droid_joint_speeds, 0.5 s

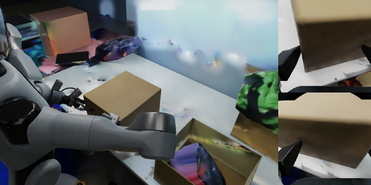R joints -151 -38 65 133 90 29 45, 387 -85 144, 70 40 -59, 32 -92 -24, 98. L joints 149 32 -63 -136 -87 -29 -48, 378 125 144, 73 -35 -59, -26 -94 23, 98. Camera -46 -680 924, 57 55 -61, 70 -72 0

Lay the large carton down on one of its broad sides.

[-0.08, 0.01, -0.01, -0.06, -0.08, 0.04, -0.06, 0.00, 0.11, -0.01, -0.01, 0.06, 0.09, -0.04, 0.04, 0.00]
